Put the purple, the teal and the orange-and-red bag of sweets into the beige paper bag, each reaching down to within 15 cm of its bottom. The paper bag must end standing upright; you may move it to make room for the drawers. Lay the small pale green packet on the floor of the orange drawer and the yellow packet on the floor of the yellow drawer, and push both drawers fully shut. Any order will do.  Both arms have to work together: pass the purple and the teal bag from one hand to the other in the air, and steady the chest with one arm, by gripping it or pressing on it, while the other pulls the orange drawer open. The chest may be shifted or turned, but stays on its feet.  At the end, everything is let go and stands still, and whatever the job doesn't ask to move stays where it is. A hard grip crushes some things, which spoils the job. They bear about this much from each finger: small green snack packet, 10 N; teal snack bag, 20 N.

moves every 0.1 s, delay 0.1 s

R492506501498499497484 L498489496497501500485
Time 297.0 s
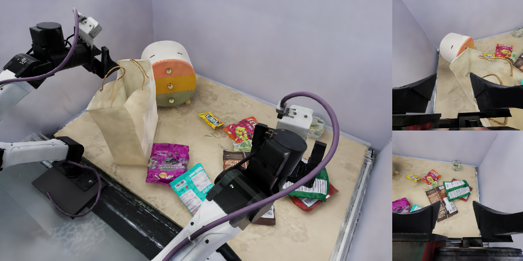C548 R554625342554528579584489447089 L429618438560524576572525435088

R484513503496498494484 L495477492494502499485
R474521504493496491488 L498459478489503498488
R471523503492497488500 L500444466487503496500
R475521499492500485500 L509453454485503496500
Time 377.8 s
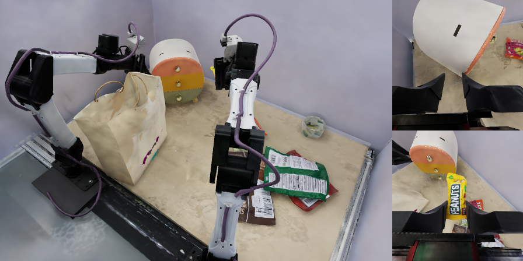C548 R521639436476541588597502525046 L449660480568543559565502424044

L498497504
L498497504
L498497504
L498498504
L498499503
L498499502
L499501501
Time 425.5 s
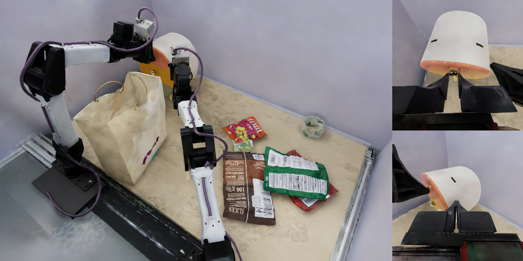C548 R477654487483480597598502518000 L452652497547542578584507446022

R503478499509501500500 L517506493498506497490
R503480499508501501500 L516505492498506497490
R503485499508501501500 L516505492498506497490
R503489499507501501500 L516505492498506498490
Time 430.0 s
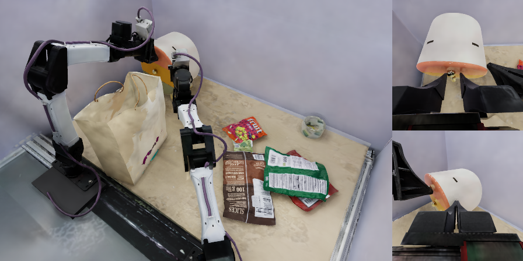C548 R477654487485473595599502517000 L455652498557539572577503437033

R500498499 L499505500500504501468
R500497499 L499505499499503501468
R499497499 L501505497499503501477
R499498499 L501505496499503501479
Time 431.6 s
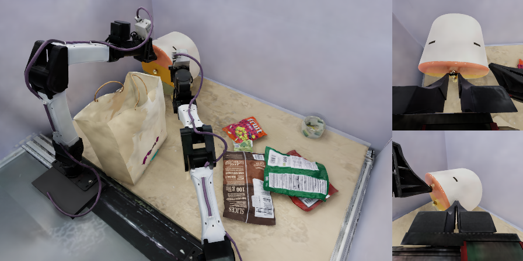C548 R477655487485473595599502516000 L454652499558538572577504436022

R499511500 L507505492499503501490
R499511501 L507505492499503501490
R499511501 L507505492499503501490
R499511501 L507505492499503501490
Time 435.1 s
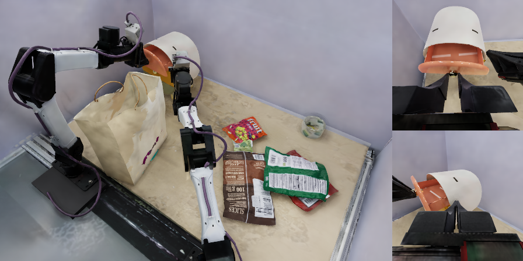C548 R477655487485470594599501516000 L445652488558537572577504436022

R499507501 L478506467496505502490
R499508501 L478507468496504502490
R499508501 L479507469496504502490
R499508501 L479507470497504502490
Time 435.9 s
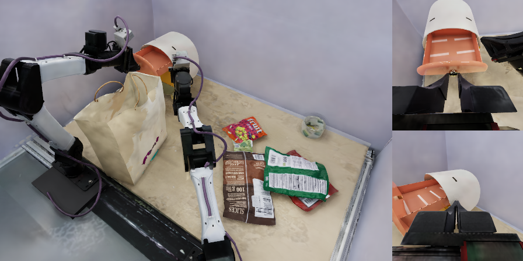C548 R477655487485470594599501516000 L439652478562538569573503432022

R499507501 L481507484498500502490
R499507501 L481507486498499503490
R499507501 L483507489498498503490
R499507501 L484507490498498503490
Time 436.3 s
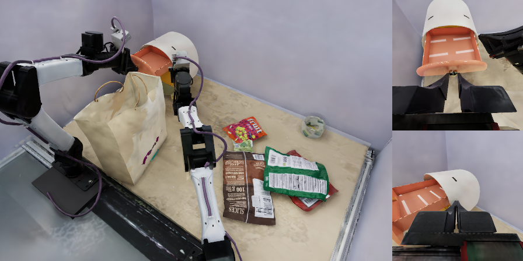C548 R477655487485470594599501517000 L438651476563538568572503431021

R499507501 L485507491498498502490
R500507501 L485507492498498502490
R499507501 L485507492498498502490
R499507501 L485507492498498502490
R499507501 L486507493498498503490
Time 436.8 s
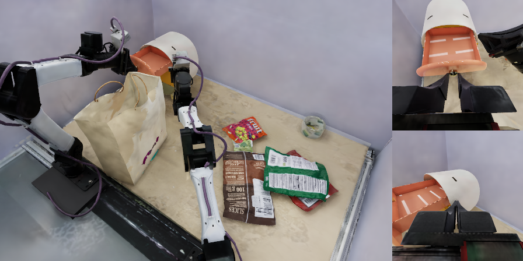C548 R477655487484470594599501517000 L437651474564538567572502430021

R499507501 L489507497498497503490
R499507501 L492507500498497503490
R499507501 L493507502499497502490
R499507501 L494507502499497502490
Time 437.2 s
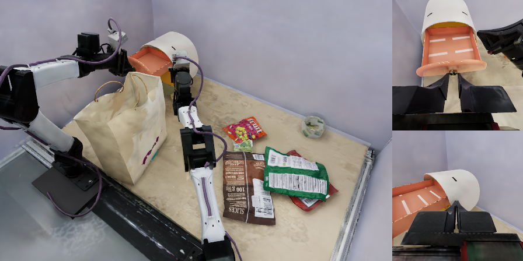C548 R477655487484470594599501517000 L436651473564539567571502430021

R499507501 L494506502499497502490
R499507501 L496506502499497502490
R500507501 L496506502499497502490
R499507501 L496506502499498502490
R499507501 L495506503499497502490
R499507501 L495506503499497502490
R500507501 L496506502499498502490
R499507501 L496506502499498502490
R499507501 L497506502499498502490
R499507501 L497506502499498502490
R500507501 L497505502
R499507501 L497505501
R499507501 L497505501
R499507501 L498505501
R500507501 L497505501
R500507501 L498505501
R499507501 L497505501
R499507501 L498505501
R500507501 L498505501
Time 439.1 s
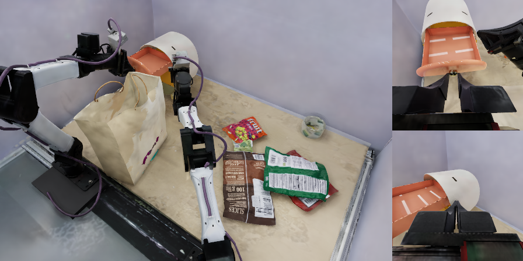C548 R477655487484470594599501517000 L435652473563539567572503430021

R500507501 L498504501
R501507501 L498504501
R501507501 L498504500
R502507501 L498503500
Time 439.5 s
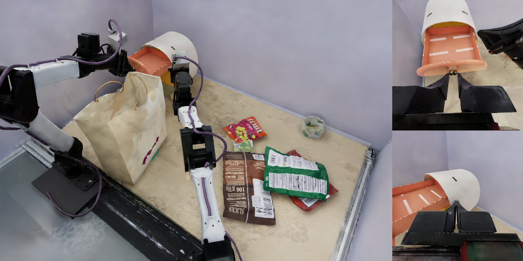C548 R477655486483470594598501518000 L435652473563539567572504430021

R502507501 L499503499
R502507501 L499503499
R501507501 L499503499
R501507501 L499503499
R502507501 L499503500
R502507501 L499502500
R503502498 L499502500
R504498496
R506494493
R508489491497502500500
R511485488497502500500
R514474485 L501497499
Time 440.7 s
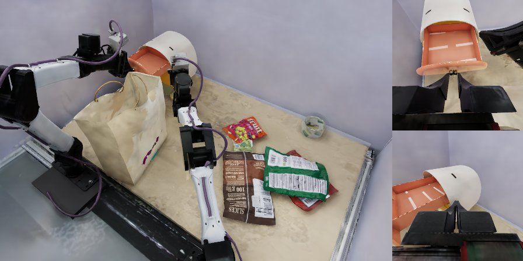C548 R476662485482478596598500519000 L434654473561541568573504432021

R515450480506502502500 L503496499500502498524
R518414477515504504500 L504495498501502497524
R528374477525507506500 L504495498501502497523
R536347479532509507500 L506480504506503495500
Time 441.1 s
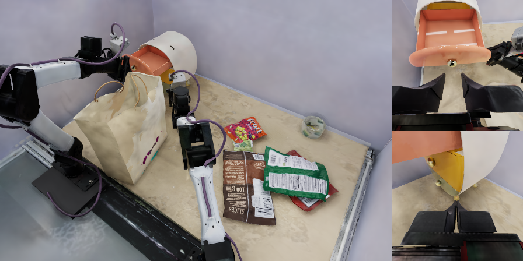C548 R472687476474504597597502525000 L433662470558550564574500433044

R541339474535510507500 L508465510512503494500
R543344469536511507500 L509464510512503494500
R545357462534511507500 L505462506512503494500
R546363459534512507500 L500462502512502495500
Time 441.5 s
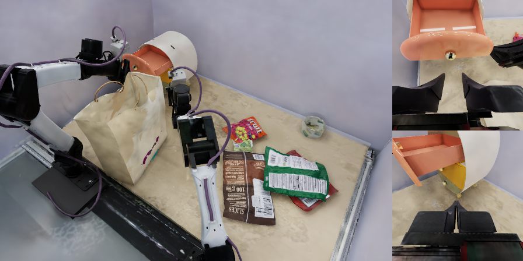C548 R473675466473502596596502527000 L433660471560549564573499432044

R560377457523513505540 L493456494510501496500
R575386457513514503540 L488455489507501498500
R590396454501516501540 L501453482504506497500
R603407453492517499540 L515453477502511497500
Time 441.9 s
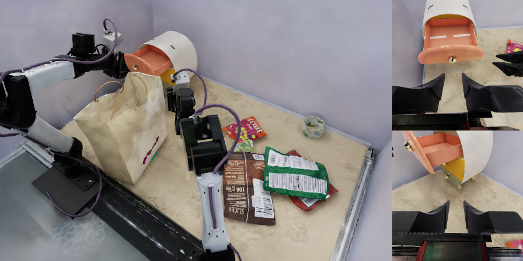C548 R481669450474512596597504526041 L430647469561540568574502432044

R606426449485518497540 L536454469500518495500
R601448445478516496534 L550455463498522495500
R595467441473514494512 L562456459499524493500
R593474441470512492506 L566458459499524492500
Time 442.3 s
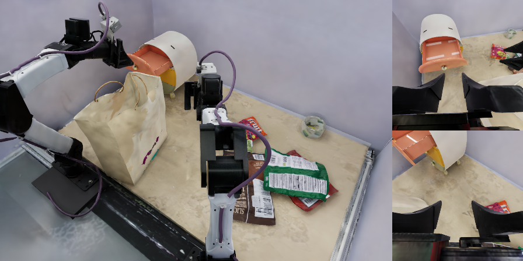C548 R506665433484544588599510514087 L442630460575534557561501421044

R592468444473510490500 L568466461499522492500
R590463445475509488500 L569471463500520492500
R577470456480507488500 L567475464501518492500
R565485466483505488500 L564474467504515492500
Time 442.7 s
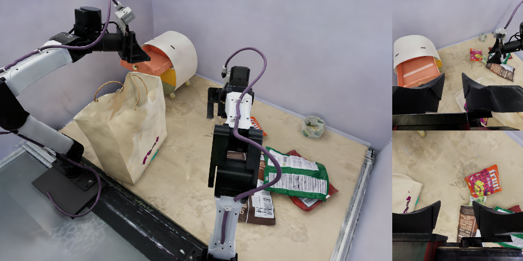C548 R527666415489575565599511504087 L463621446589528537539496408044

R552503476485503488500 L552474476506510492500
R547510484488502488500 L542475484507506492500
R546508494493502487500 L525481495505502494500
R549504502497503486500 L514485502505499495500
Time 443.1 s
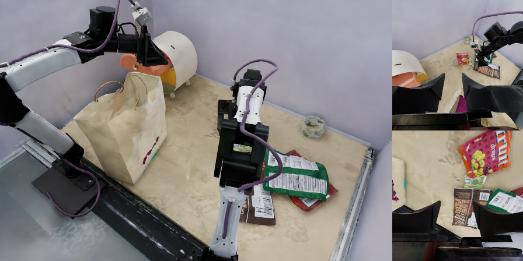C548 R530679403486591538599514503087 L476616436594523525526496404044

R553500508499503484500 L508488506504497496500
R554500511501503484500 L506490505504498497500
R550489515506503484500 L505491505503498497500
R546479517511503484500 L505492504503498498500
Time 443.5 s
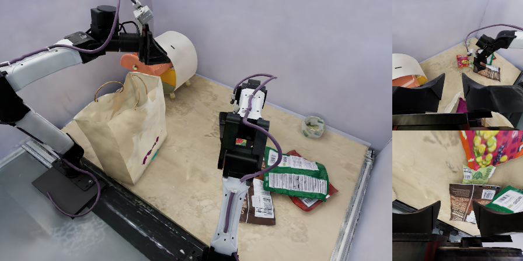C548 R533690399485596522599515502087 L477615437594521526527497404044

R544470521515503484500 L505493504503498498500
R543466525517503484500 L504495503
R543466526518504484500 L502497501
R543466526518504484500
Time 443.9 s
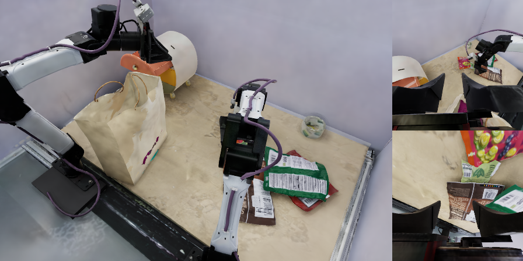C548 R534690398485597520599514503087 L478613438594519528529499404044

R540468525517504485500
R531470523516503487500
R519473521514501490500
R509481518511500493500
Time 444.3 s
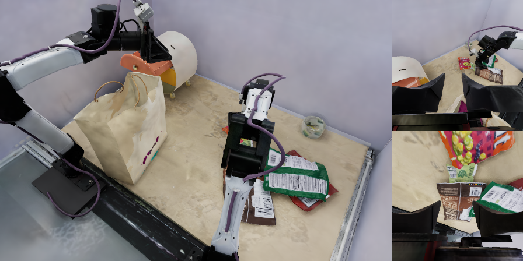C548 R544684401496596529600504500087 L478613438594518529529499404044

R504492513506500496500
R501503508
R499508503
R497509501
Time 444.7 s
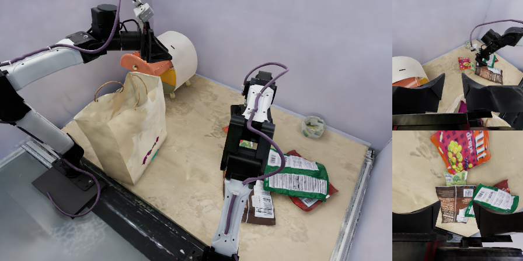C548 R546680404501593536600499500087 L478613438594518529529499404044

R496509500
R496509499
R496509499
R496508499
R497507499
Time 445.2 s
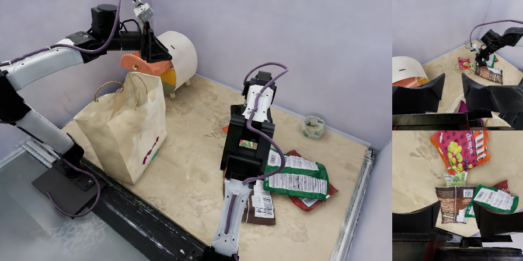C548 R545681405500594535600500500087 L478613438594518529529499404044

R498504499
hold
hold
hold
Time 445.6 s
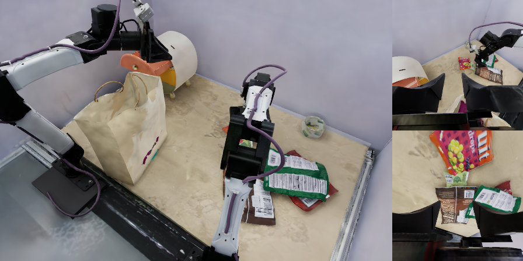C548 R545682405500594534600500500087 L478613438594519529529499404044

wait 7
R499511501
R499522504
R498534506
R497544508
R498546508
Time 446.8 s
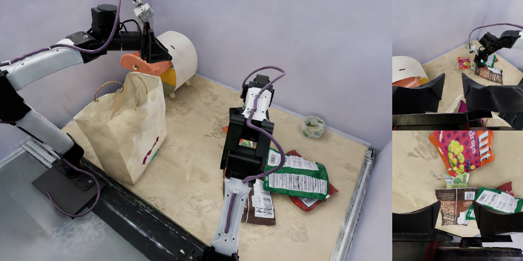C548 R544687405500594534600500500087 L478613438594519529529499404044

R499542509
R501535509
R501530508
R501528507
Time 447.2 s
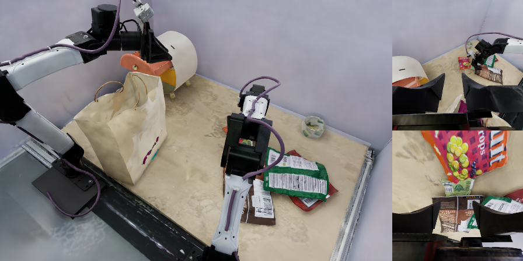C548 R544697407499594533600501500087 L478613438594519529529499404044

R500530505
R500530504
R500531504
R499526502
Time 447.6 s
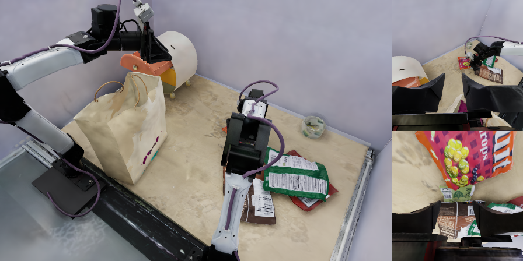C548 R544702409499594535600501500087 L478613438594519529529499404044

R499522500
R499516498499500501495
R499511498500500500495
R500510498500500500495
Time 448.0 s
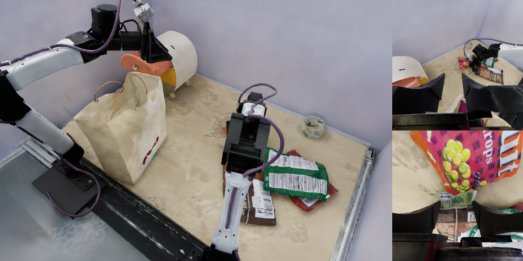C548 R544705410499594535600501500084 L478613438594519529529499404044

R500509497499500500495
R500506497499500500495
R500503498499500500495
R500503498499500500495
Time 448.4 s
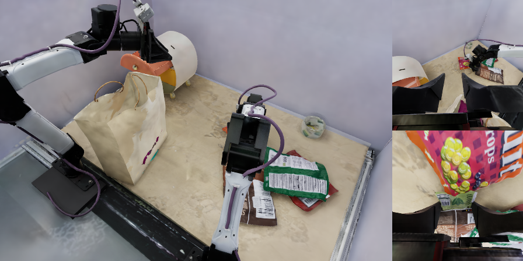C548 R544707410500594535600500500079 L478613438594519529529499404044

R499503498499500501495
R499503498499500501495
R499503498499500501495
R499503498499500501495
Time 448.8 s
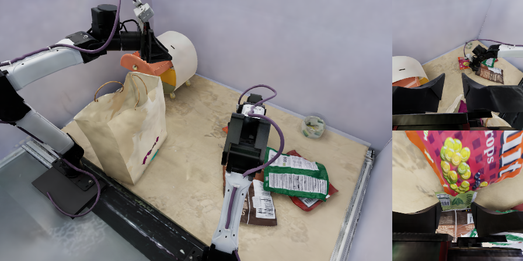C548 R544707410500594535600500500074 L478613438594519529529499404044

R499503498499500501495
R499503498499500501495
R499503498
R499503498
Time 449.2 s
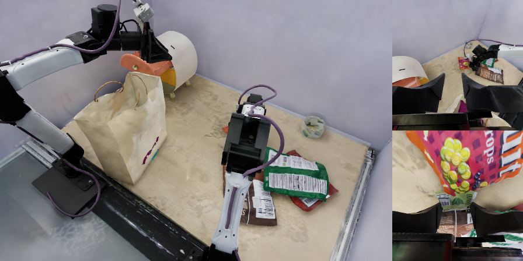C548 R544707410500594535600500500070 L478613438594519529529499404044

R499503498
R499503498
R499503498
R499503498
R499503498
R499503498
R499502498
R499502498
R499502498
R499502498
R499502498
R499502498
R499503498
R499503498
R499502498
R499502498499500501495
R499502498499500501508
R499502498
R499502498
